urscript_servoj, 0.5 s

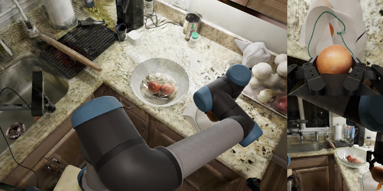R joints -217 -77 101 -114 -90 -38, 525 -229 149, 0 0 -100, 2 -100 0, 65. Camera 20 -93 1010, 48 18 -86, 36 -93 0
servoj([-3.7880, -1.3362, 1.7554, -1.9917, -1.5733, -0.6632])
rq_move(59)

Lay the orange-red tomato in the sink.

servoj([-3.5334, -1.2404, 1.5947, -1.8943, -1.5692, -0.8913])
rq_move(60)
